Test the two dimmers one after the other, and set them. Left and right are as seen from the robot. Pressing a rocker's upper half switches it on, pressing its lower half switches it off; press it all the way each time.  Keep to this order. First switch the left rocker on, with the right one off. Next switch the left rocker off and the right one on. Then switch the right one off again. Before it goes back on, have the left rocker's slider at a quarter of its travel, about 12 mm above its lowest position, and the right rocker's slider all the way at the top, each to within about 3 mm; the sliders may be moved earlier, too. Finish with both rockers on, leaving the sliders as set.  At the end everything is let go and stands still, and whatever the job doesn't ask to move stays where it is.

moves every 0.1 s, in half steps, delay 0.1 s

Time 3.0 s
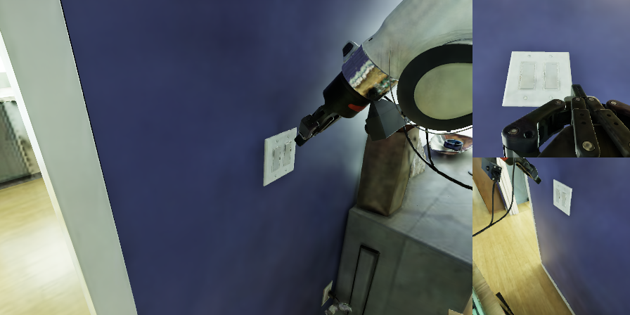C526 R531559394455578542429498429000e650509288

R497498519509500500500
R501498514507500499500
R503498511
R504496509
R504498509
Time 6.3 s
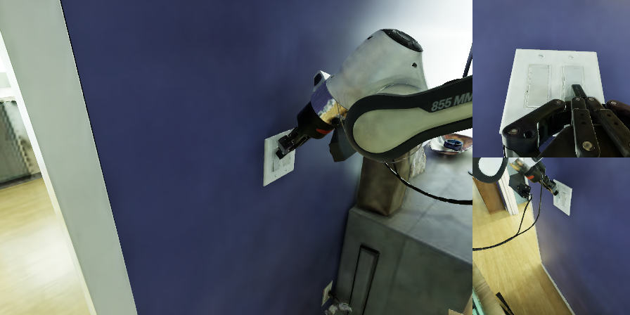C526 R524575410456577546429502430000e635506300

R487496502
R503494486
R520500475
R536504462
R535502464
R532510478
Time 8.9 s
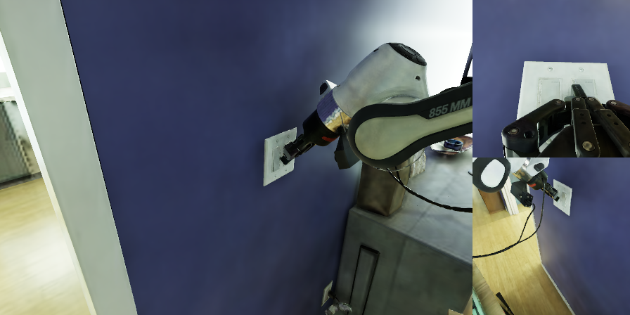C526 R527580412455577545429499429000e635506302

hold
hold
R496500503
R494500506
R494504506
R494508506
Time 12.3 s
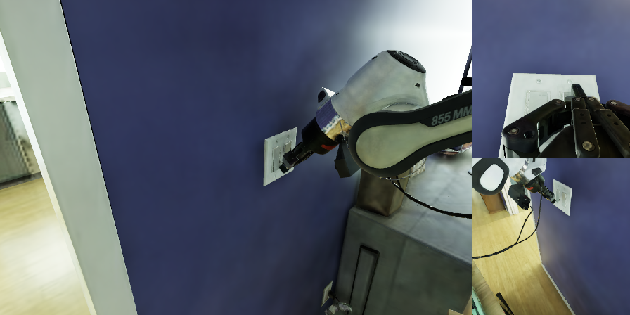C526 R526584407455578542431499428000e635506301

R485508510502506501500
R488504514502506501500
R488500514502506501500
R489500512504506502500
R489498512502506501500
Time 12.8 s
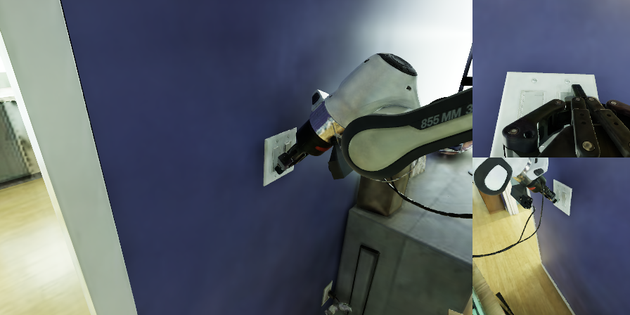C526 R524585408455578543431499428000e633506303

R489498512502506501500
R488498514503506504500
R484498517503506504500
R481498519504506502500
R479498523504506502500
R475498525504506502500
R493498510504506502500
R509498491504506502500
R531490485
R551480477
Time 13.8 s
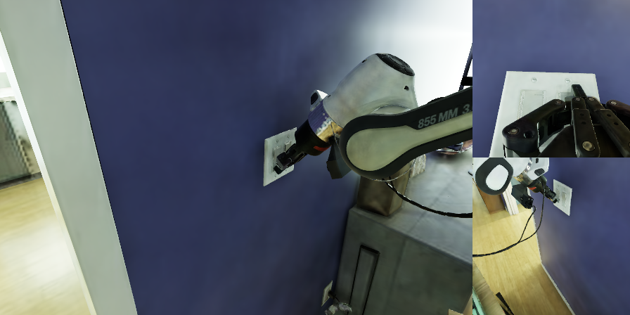C526 R523585409455578543431499428000e633506303

R569456503
R581436527
R569440541
R546450545
R518472530
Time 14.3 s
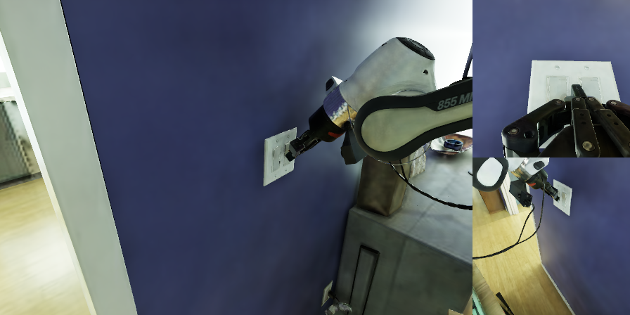C526 R532577414455577545429499430000e638506301

R498488517
R489500508
R487506507
R492506507
R493504510
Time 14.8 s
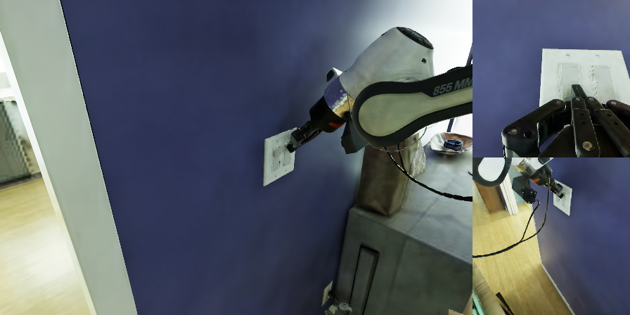C526 R532574417455577545429500430000e637506302

R493500510
R489500512
R486500518
R483500520
R479500523
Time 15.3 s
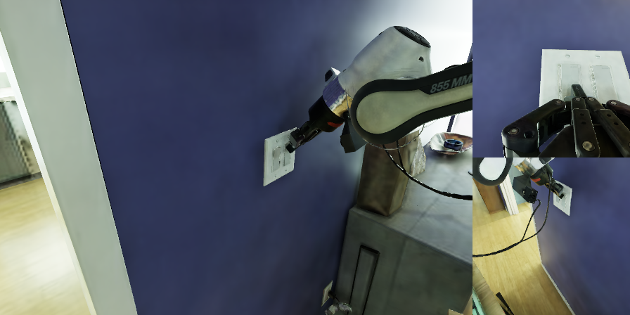C526 R532574417455578544429499429000e637506303

R477500526
R494500508
R511500492
R526504480
R542506468
R544506469
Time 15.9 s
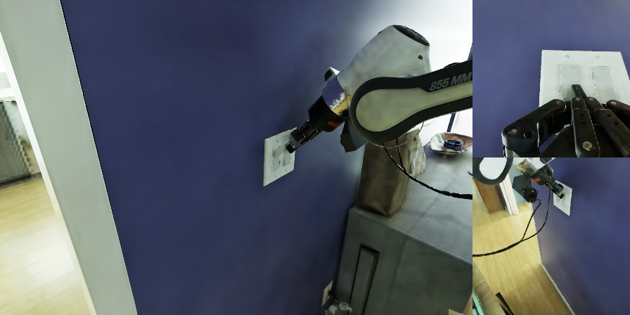C526 R532574417456578543429499429000e637506303

R542510484
R540516501
R534516509
R522516514
R509514514
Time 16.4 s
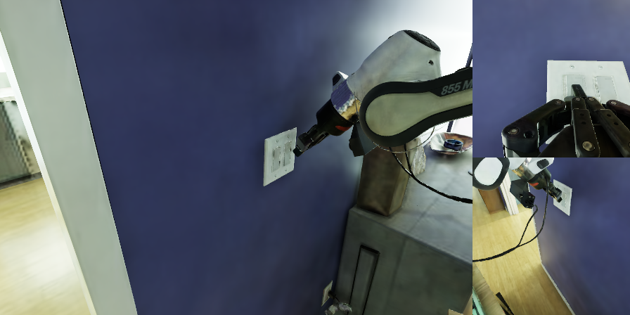C526 R537576417456578543429499430000e639506301

R502512513
R496510512
R492506511
R489502512
R488498514
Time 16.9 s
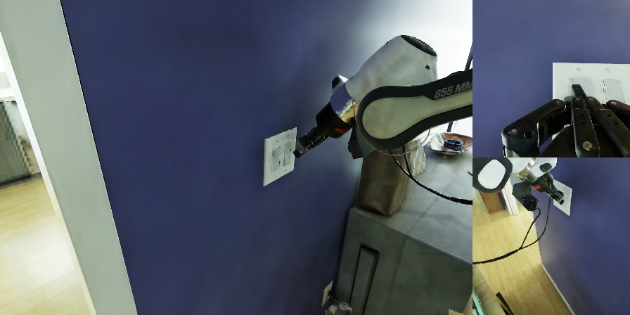C526 R537578419456578544429500430000e638506303

R491498513
R492498511
R495498509
R496498507
R497498505
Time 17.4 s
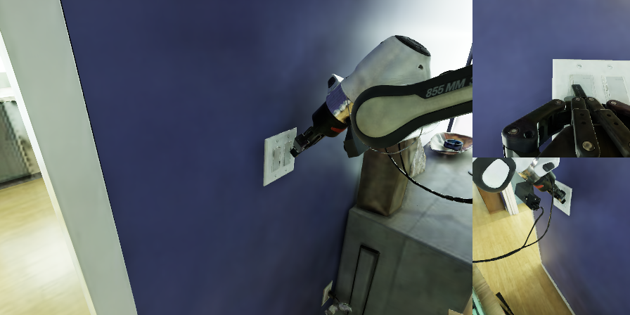C526 R535578420456578544429500430000e637506304

R497498505
R497498505
R497498505
R497498505
R497498505
R498498504
R498498504
R498498504
R498498504
R498498504
R497492505
R497484505
R497478505
R497472505
R497464505
R497458505
R497454505
R497454505
R496454507
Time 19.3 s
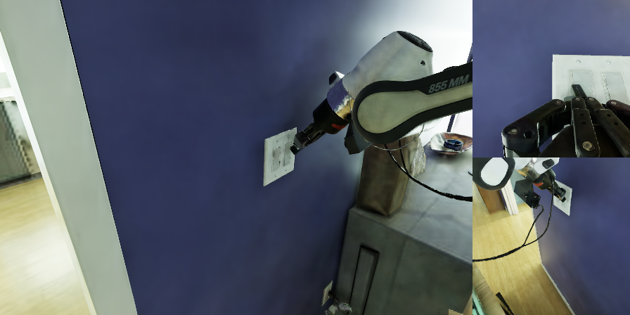C526 R535576420455578544429499429000e637506303

R496456507
R496462507
R496468507
R509472496
R520474483
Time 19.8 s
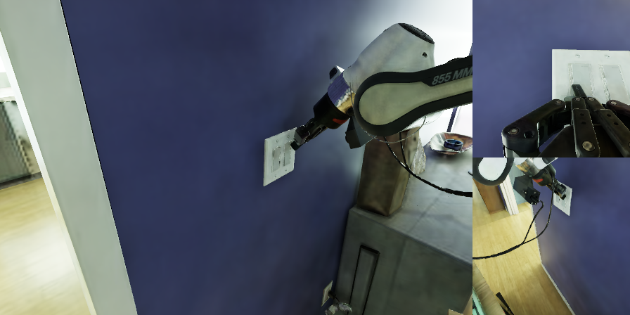C526 R535573420455578544429499429000e638506303

R526486473
R531502462
R522540459
R513570459
R505576464
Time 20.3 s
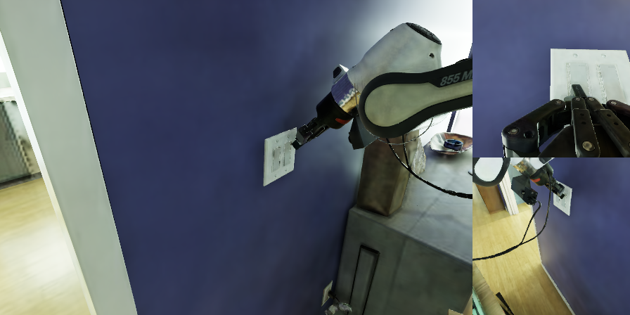C526 R536574418454577544430499429000e639506302

R495568479
R486556493
R486536501
R486522501
R487510502
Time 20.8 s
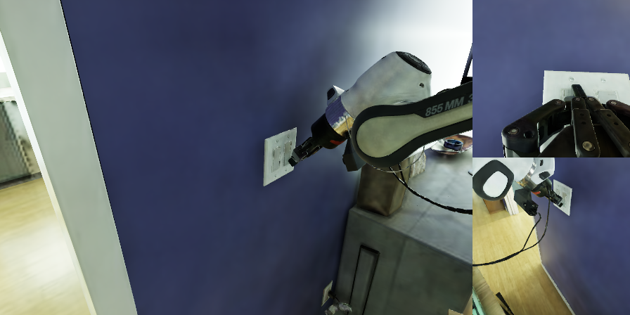C526 R533584417455577545430501428000e636506304

R490502502
R490498502
R490498502495504502500
R486498504495504502500
R485498508
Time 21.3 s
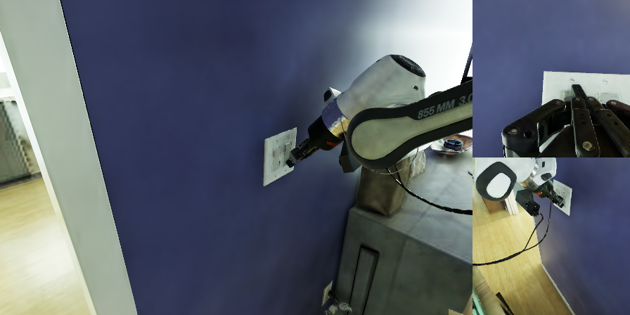C526 R532585418455577545430501429000e634506305

R481498510
R476498515
R475498518
R471498521
R489498503
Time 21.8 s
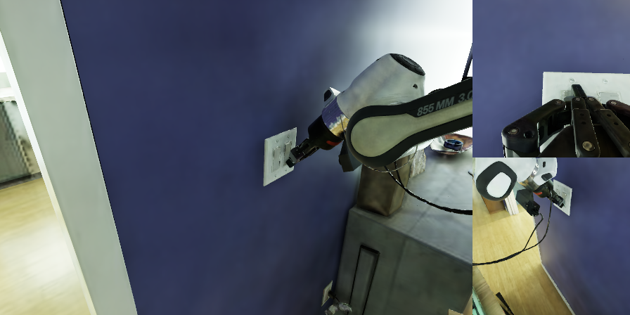C526 R532585418455577544429499429000e635506305

R505498487
R518486462
R529474436
R530476439
R510448430
R488424428
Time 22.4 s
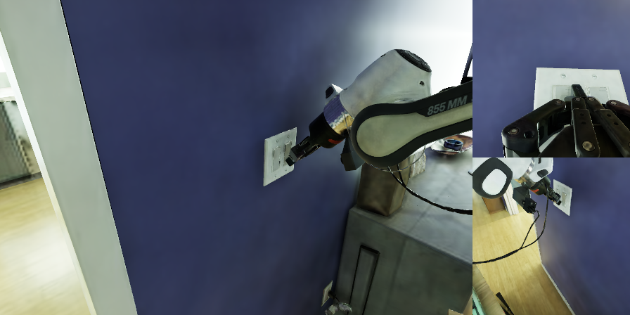C526 R532581414453576544430499428000e637506303

R482426436497504496500
R487436448498506495500
R507464470497506494500
R520488483497508494500
R527500492497508494500
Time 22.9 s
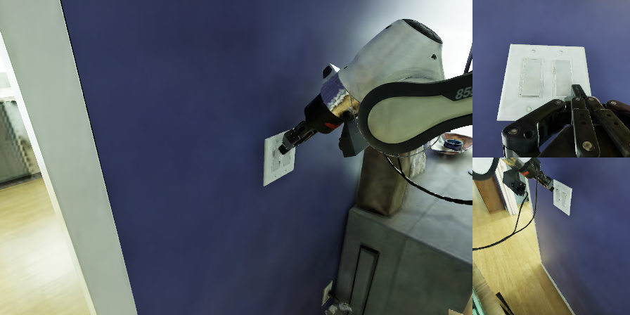C526 R525569406451575544432498427000e640506298

R527504492498508492500
R525504491498508492500
R524504490498508492500
R521500491497506494500
R515498492
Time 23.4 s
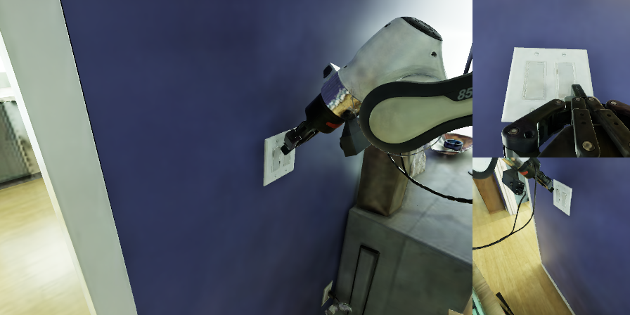C526 R527570406454577544430499429000e640506297

R510498494
R504500497
hold
R498504499
R498504499
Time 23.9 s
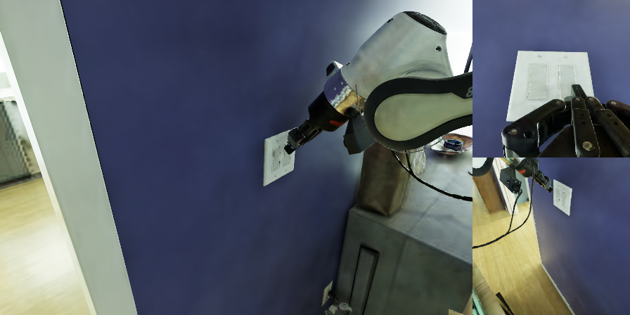C526 R528569405456578544429500430000e641507295

R498504499
R498504499
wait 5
R492512507
R485524515
R481528519
R475526525
R473518524
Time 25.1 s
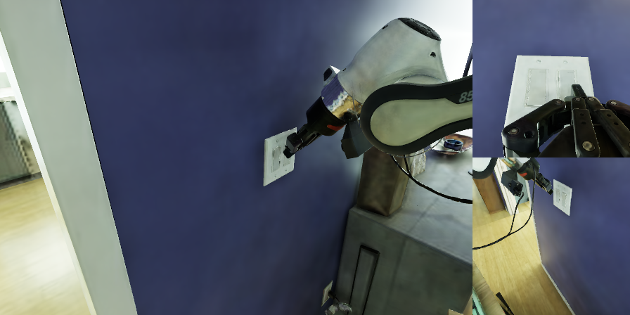C526 R528573405456579544429500430000e640506296

R473506526
R475498525
R476492524
R476492524
R477492522
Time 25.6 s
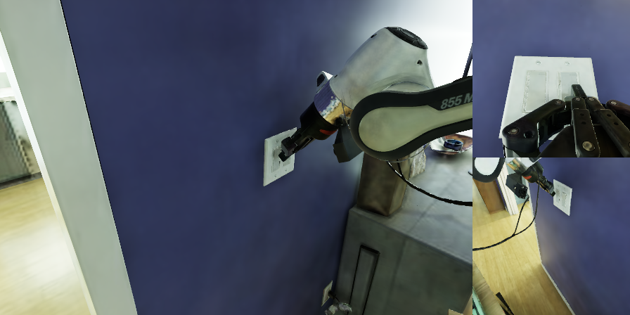C526 R525575408457579544429500430000e636506299

R477492522
R476494524
R476494524
R473494524
R473494524
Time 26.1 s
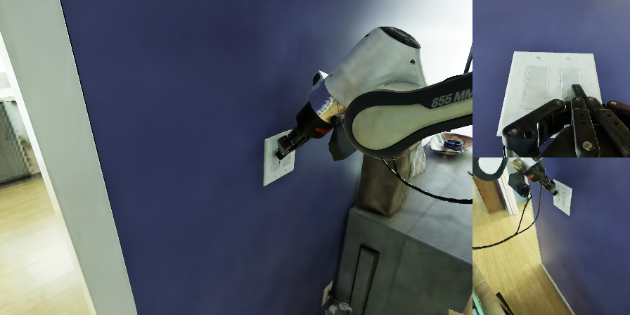C526 R524575409457579544429501430000e635506300

R473494524
R492494507
R507492490
R529492484
R549492476
R563492501
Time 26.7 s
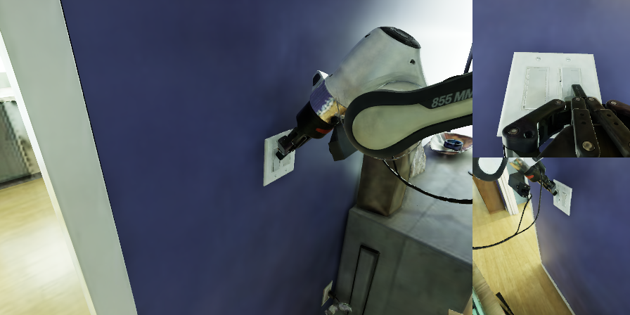C526 R525575409457579544429500430000e635506300

R570492530
R550494547
R525498552
R498498538501494503500
R479498527501494503500
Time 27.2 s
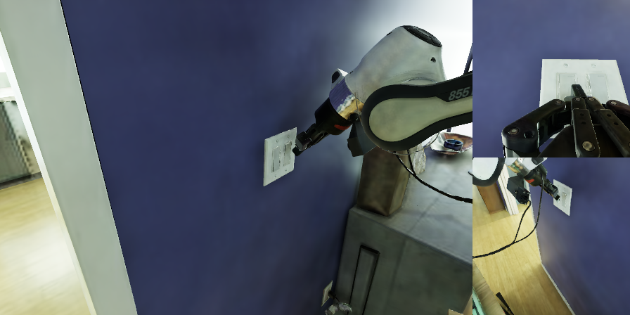C526 R535575414458579545427500432000e639506299

R472496523503494504500
R470496523503494504500
R473494522503494504500
R474494523501494503500
R476494524501494503500
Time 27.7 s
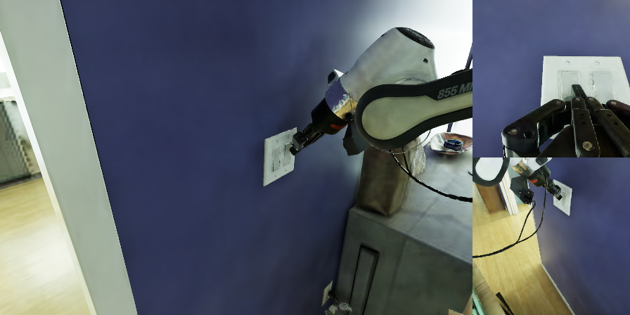C526 R533575416457578545427500431000e637506301

R476494524501494503500
R476494524501494503500
R476494524501494503500
R474494523501494503500
R473494524
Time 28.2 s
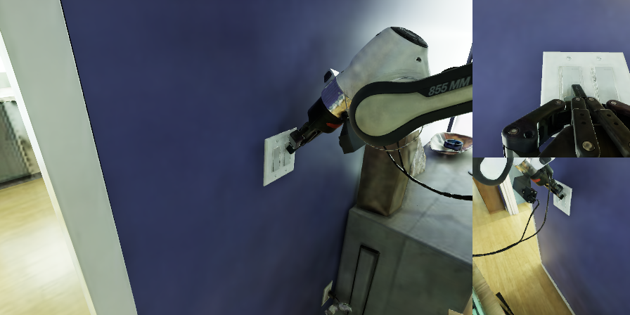C526 R532575418457578545428500431000e636506302

R492494507
R507494490
R524490472
R540486455
R538486459
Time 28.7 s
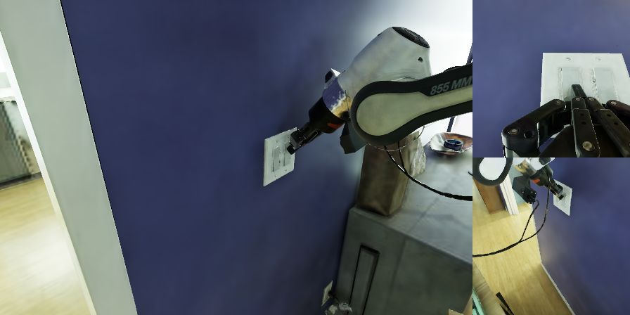C526 R533575417456578544428499431000e637506301

R546472447502496501540
R550462440503496499540
R548452439503498499540
R541446440500500500540
R530462457500500500540
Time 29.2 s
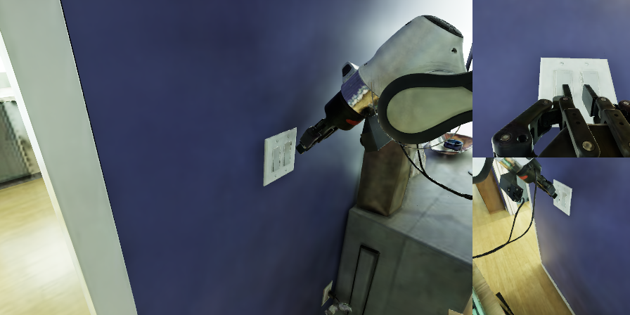C526 R539569409455578544429500429028e646507294

R521478473500500500540
R514494487500500500540
R510502494498500499535
R508504498498502499526
R508502498498502499516
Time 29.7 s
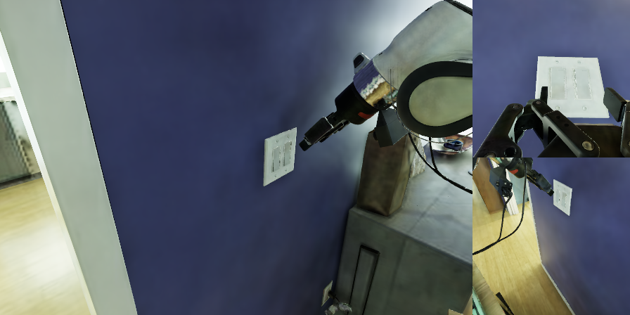C526 R541565404455577544429499429077e650509290

R507500499500500500506
R504498497
R504498497
R502498496
hold
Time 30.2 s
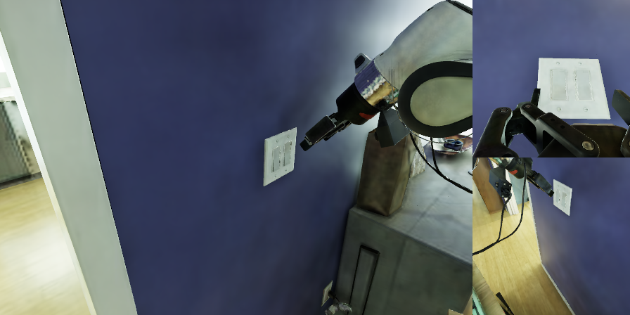C526 R542565404455577544429499430088e651509289

hold
hold
hold
hold
hold
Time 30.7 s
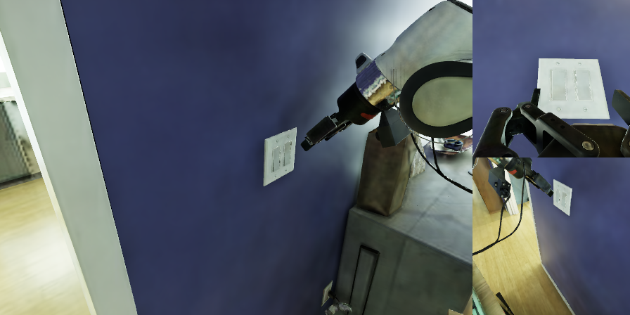C526 R542565404455577544429499429088e651509289

hold
hold
hold
hold
hold
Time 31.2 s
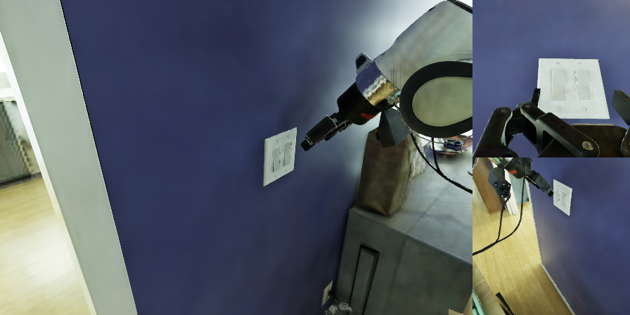C526 R542565404455577544429499429088e651509289

hold
hold
hold
hold
hold
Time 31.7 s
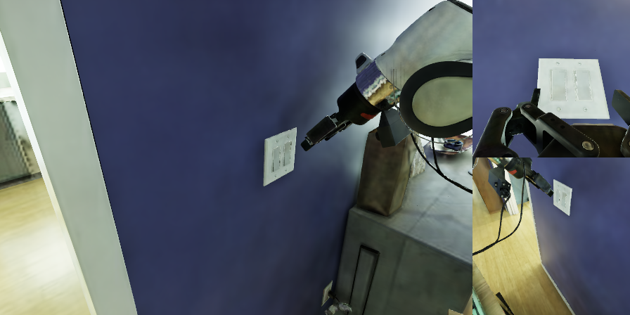C526 R542565404455577544429499429088e651509289

done
